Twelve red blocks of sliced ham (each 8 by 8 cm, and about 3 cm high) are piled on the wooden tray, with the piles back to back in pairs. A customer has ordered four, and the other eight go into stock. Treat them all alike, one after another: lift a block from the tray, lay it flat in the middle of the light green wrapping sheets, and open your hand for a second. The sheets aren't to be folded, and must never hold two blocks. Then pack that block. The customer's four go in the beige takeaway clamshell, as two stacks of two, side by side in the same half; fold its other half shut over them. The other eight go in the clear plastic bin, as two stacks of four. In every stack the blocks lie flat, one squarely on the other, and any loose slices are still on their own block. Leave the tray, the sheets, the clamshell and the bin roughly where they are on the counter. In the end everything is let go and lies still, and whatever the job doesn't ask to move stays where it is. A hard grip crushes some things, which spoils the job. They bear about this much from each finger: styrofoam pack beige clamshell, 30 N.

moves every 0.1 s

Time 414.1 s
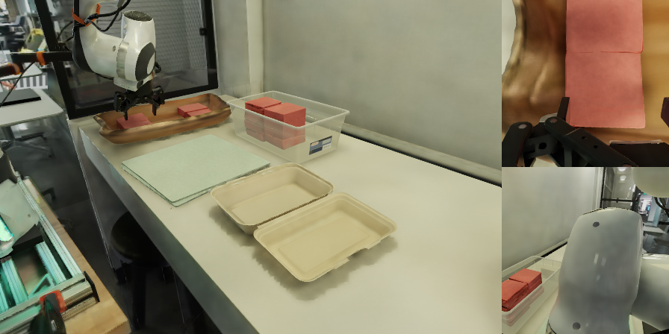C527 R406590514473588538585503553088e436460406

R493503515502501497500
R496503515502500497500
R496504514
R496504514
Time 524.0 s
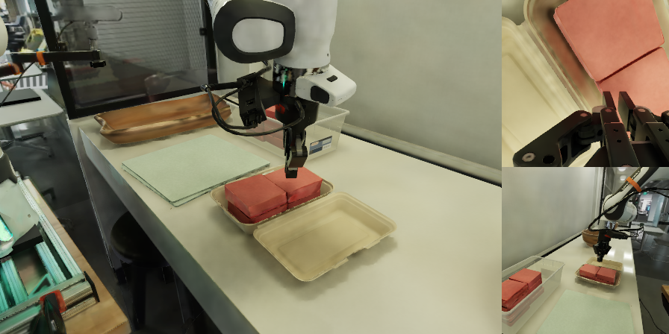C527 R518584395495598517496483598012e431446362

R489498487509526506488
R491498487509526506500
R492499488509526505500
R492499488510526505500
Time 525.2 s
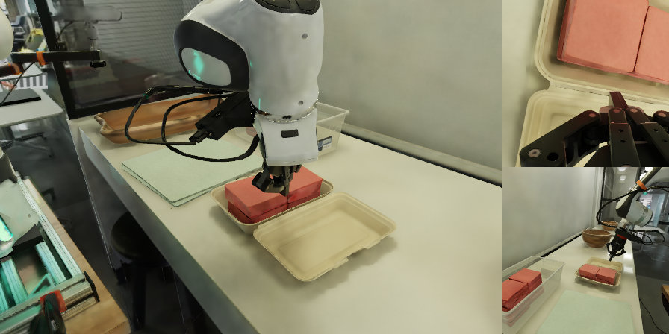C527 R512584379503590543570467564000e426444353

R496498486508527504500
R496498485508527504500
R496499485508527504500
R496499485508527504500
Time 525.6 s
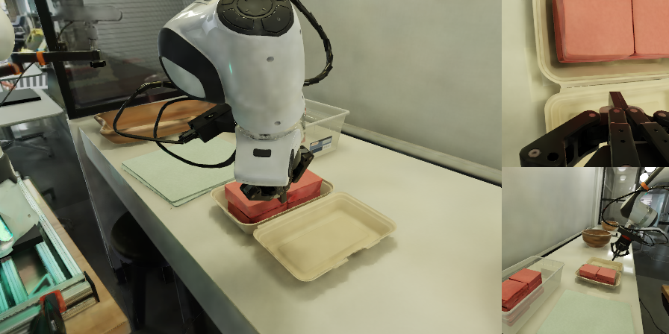C527 R511584374511587548585467541000e424443350

R496499485508527504500
R496498485508527504500
R496498485508527504500
R496498484508527504500
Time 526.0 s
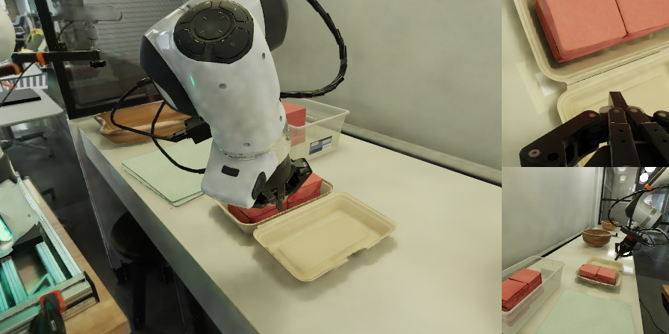C527 R510585368519584551594469515000e422443348

R496498484508527504500
R496499484507526504500
R496499484507526505500
R496498484508527505500
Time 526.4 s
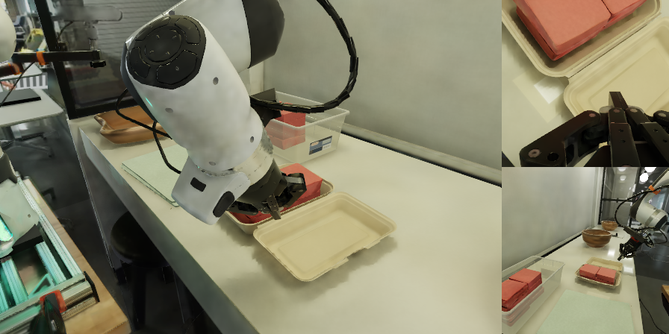C527 R509585363528581551596473489000e420442347

R497498484508527505500
R497498484508527505500
R496498483508527505500
R496498484508527505500
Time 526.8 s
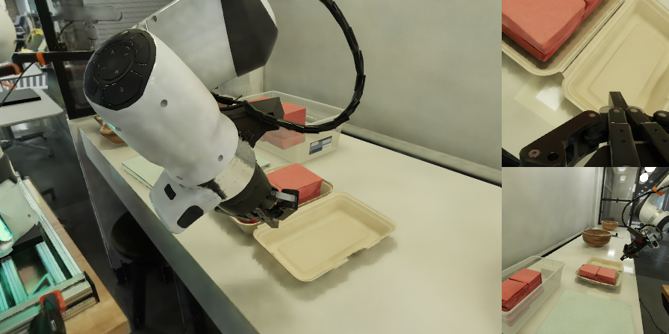C527 R508585358536579549592479466000e418442346

R496499483508527505500
R496499483508527505500
R496499483508527505500
R496500483508527505500
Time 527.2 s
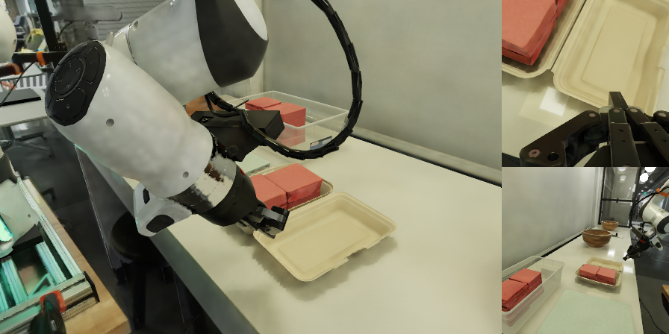C527 R507586352545577544579488440000e417441345

R496500482508527505500
R497500488505519503500
R497501489504516502500
R498501490504514502500
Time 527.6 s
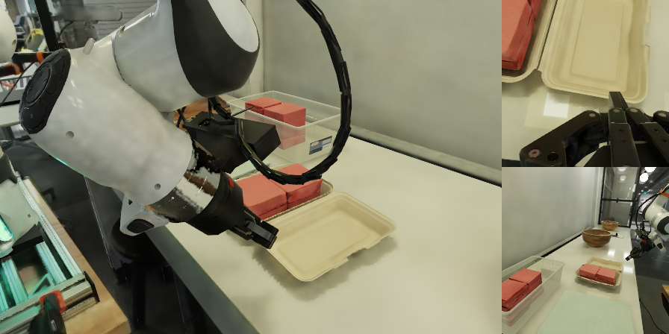C527 R506587347550577539566494426000e416441344

R498502490504513502500
R498502491504512502500
R499502493503510501500
R499505494503508501500
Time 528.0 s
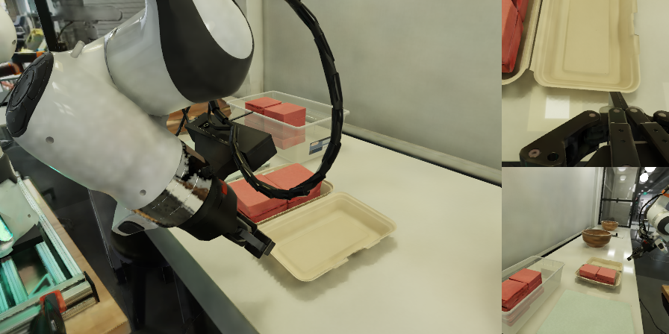C527 R505587344553577536559497420000e416441344

R500507495503507501500
R500509495503507501500
R500508497503506501500
R501507498502505501500
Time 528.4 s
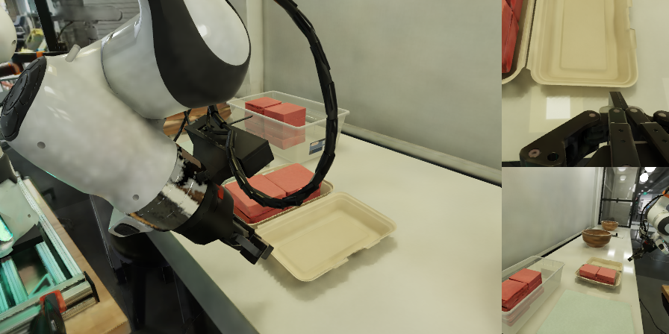C527 R504588343553577535556499417000e416442343

R502506499502504500500
R503505499502503500500
R503505499502503500500
R503505499502503500500
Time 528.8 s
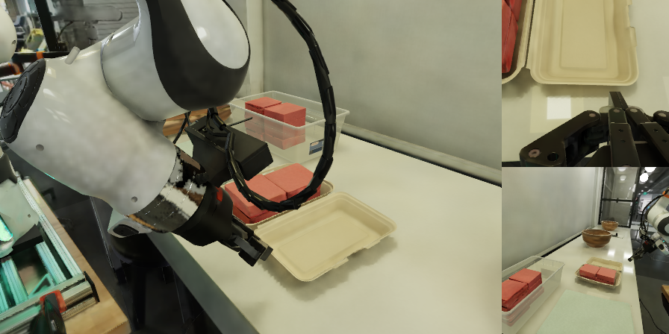C527 R504588343553577535555500417000e416442343

R503504499
R504503499
R505501499
R504500499
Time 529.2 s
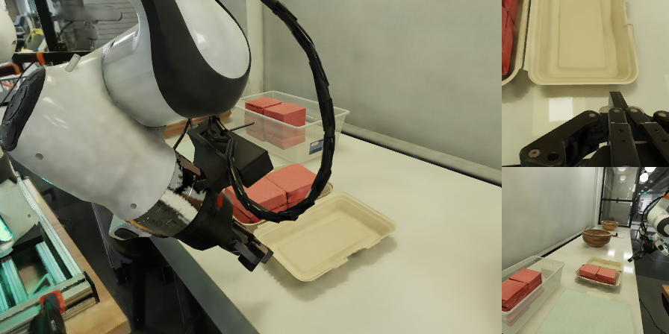C527 R505589343554577535553501415000e417443341

R503499500
hold
hold
hold
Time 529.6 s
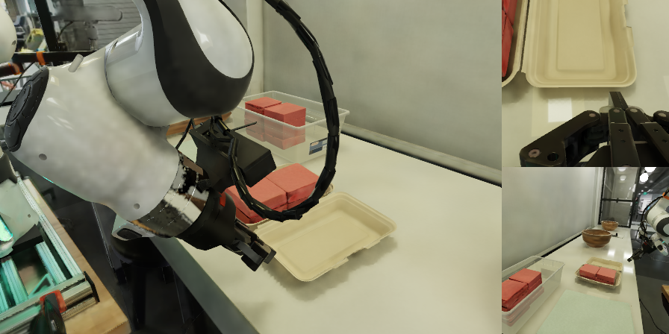C527 R505589343554576535554501416000e417443341

hold
hold
R499508500
R500517501
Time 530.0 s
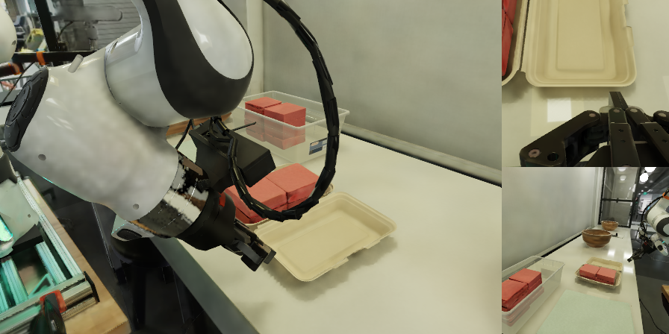C527 R505589343554576535554500416000e417443341

R501526501
R502533502
R507535503
R510535504
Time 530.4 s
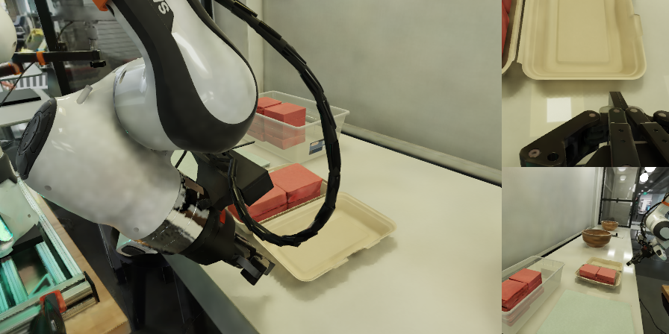C527 R505597344555576535553500416000e421448335

R517527507
R523519511
R523511511
R521507510
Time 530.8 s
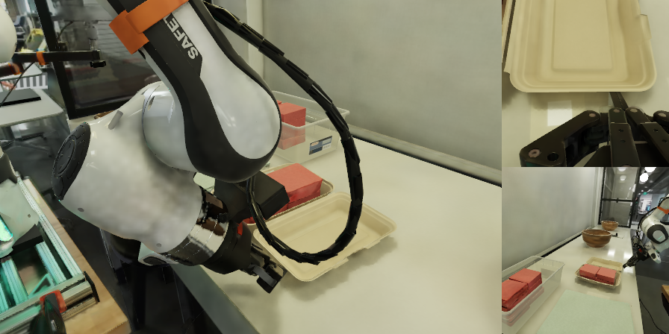C527 R510602347555576536554501416000e425454331

R515505507
R511505505
R508502503
R506500501
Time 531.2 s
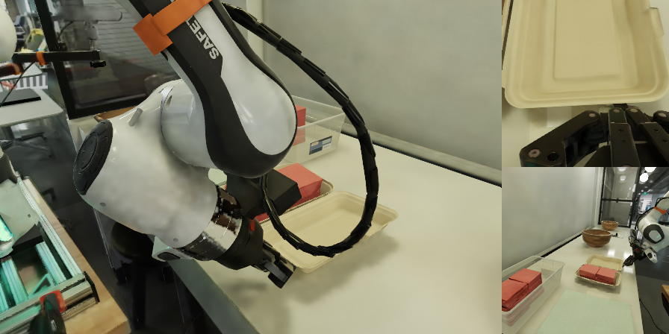C527 R513602349555576535554501416000e427455331

R504495500
R503490500
R502483501
R500476501
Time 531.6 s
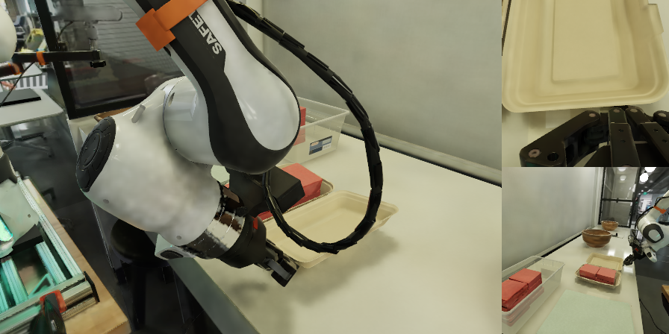C527 R514601348555576535553500415000e427455331

R498468502
R494463504
R488460508
R483458511
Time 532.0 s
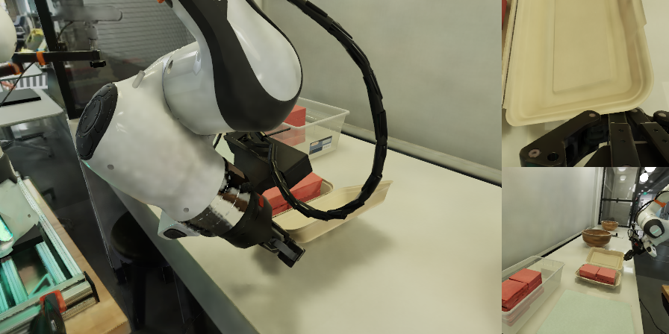C527 R517592349556576534553499415000e424449336

R480458516
R477458519
R475460523
R473463525
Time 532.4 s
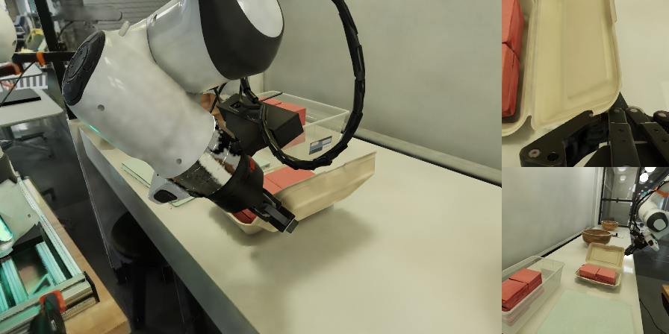C527 R514582353556576533553499415000e417442346

R471466528
R470469530
R469473531
R469476532
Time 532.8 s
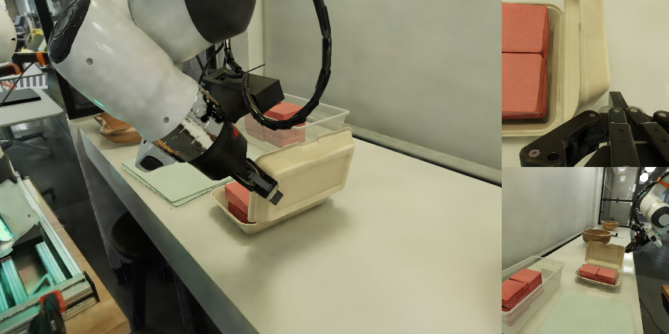C527 R508575362555576535554499416000e410435358

R469480532
R470484532
R471488532
R474491530
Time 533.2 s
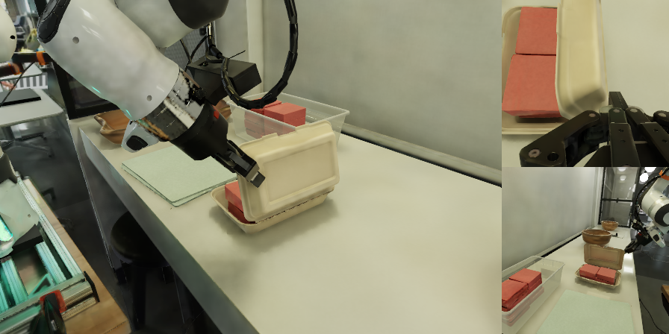C527 R502573370554577534554499416000e404432370

R479492523
R482494520
R485495518
R486497517
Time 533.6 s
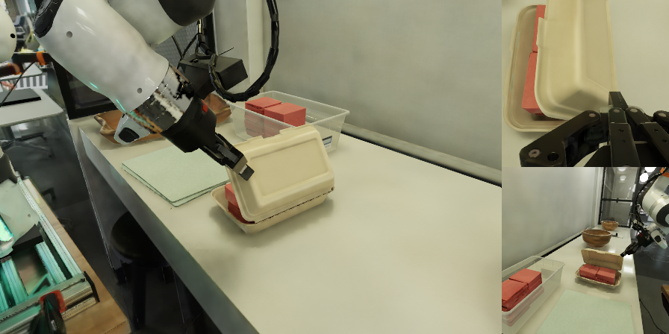C527 R498572375554577534554499416000e401432376

R488497516
R489497515
R490498514
R491498513
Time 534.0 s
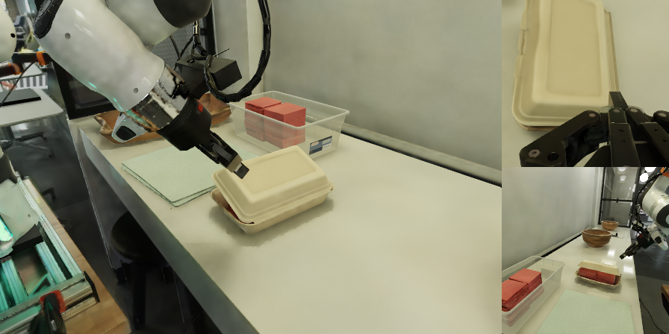C527 R496573378554577534553500415000e400431378

R491498513
R492498512
R493497509
R494497507
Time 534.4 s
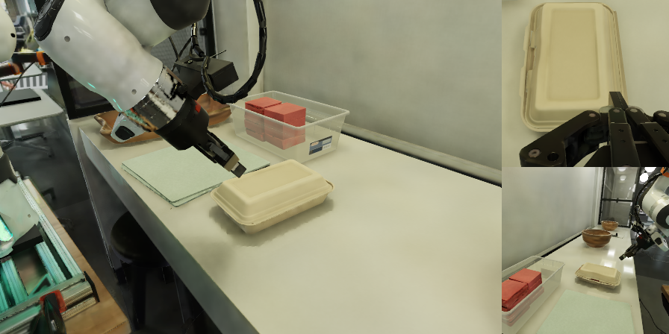C527 R495574380554577534553500415000e399431379

R495496506
R496496505
R496496505
R496496505
R497496505
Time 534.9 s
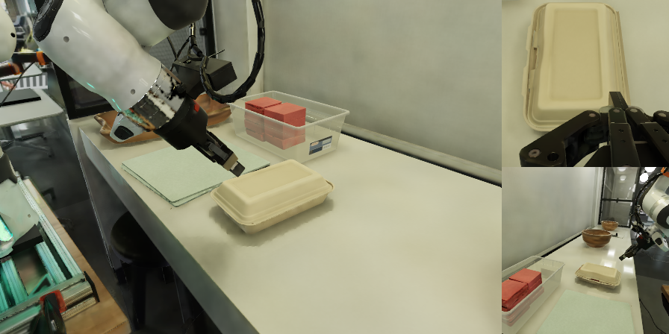C527 R494574380554577534553500416000e399431379

R498496503
R499497501
hold
hold
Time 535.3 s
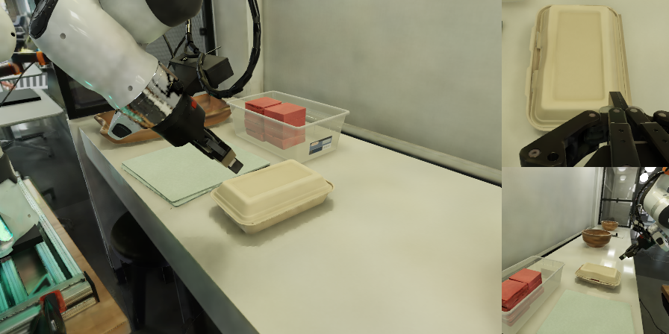C527 R493572381554576535555499416000e397431382

hold
hold
hold
hold
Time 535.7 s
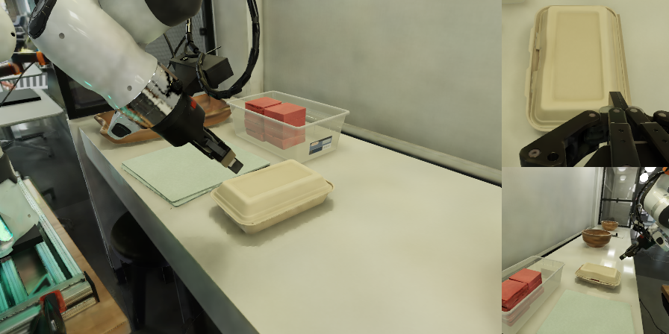C527 R493572381555576535554500416000e397431382

hold
hold
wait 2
R500491500500499500540
R500481500500499500540
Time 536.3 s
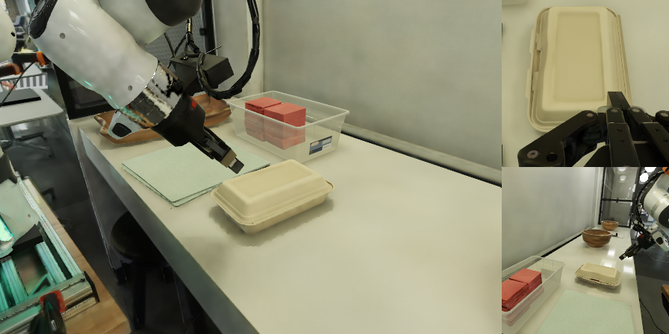C527 R494572381554576535554501416008e395431383

R500469499499499500540
R498460498498500500540
R496460498497500500540
R494463498497500499540
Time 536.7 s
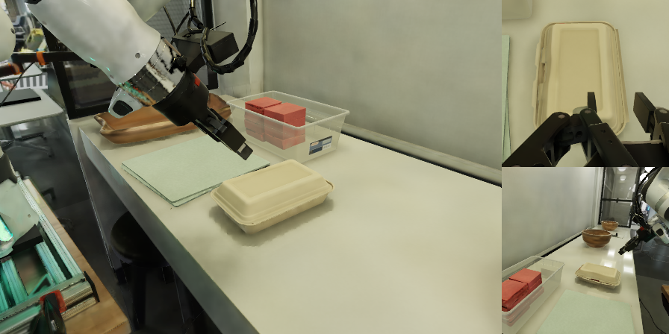C527 R495563382554576537554502416048e387432390

R493474497497500499540
R492485496497500500536
R493494495498500500526
R494498496498499500516
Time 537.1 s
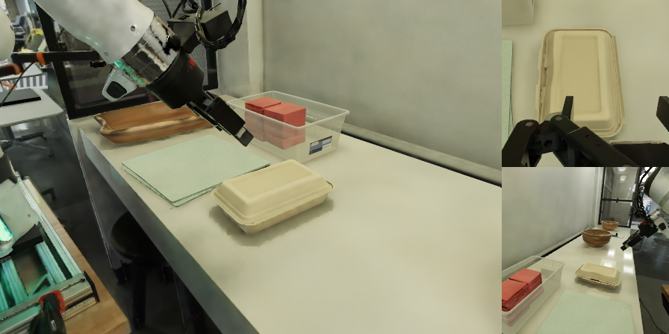C527 R494558382555576535553501415085e380433396

R495499496499499500507
R496499496
R497499497
R499499498
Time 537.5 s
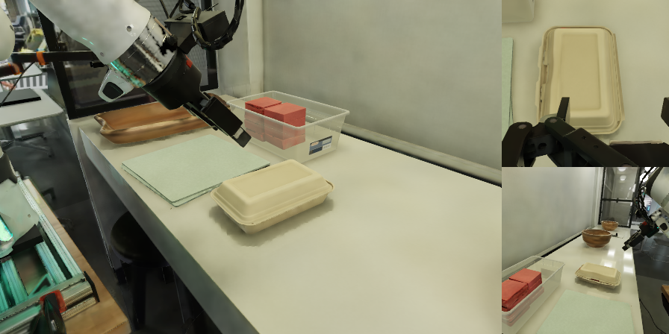C527 R494558381554576535554501416089e379433396

hold
hold
hold
hold
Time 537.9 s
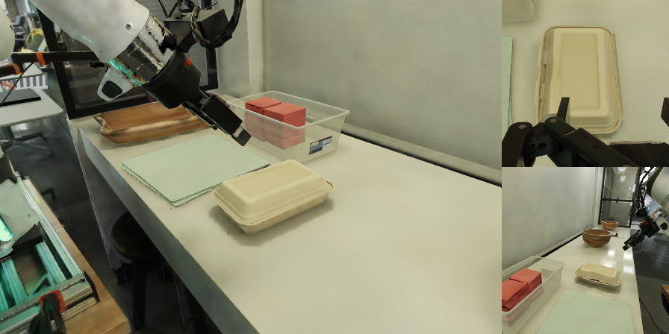C527 R493558381554576535554500416089e379434397

hold
hold
hold
hold
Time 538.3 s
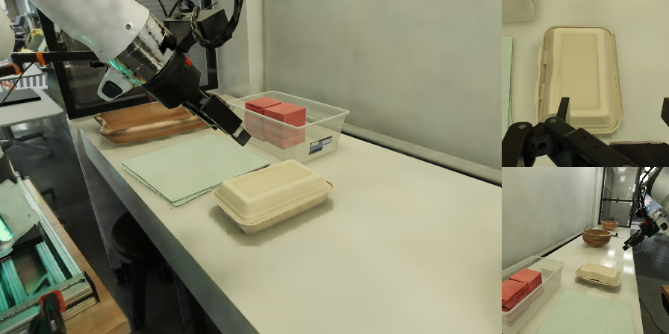C527 R493558381554576535554500416089e379434397

hold
hold
hold
hold
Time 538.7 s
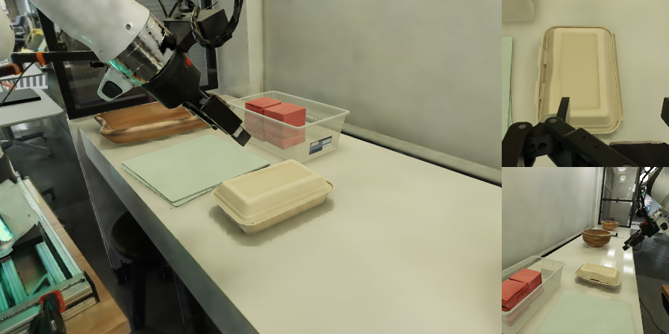C527 R493558381554576535554500416089e379434397

hold
hold
hold
hold
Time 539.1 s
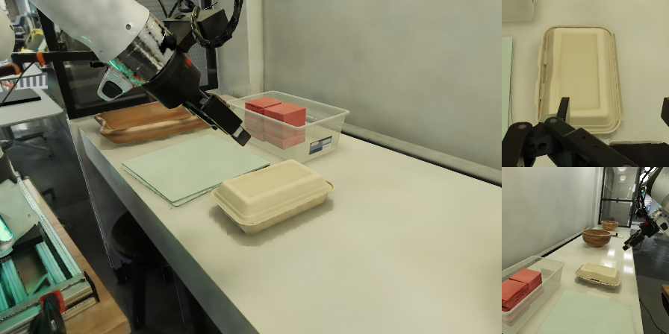C527 R493558381554576535554500416089e379434397

done
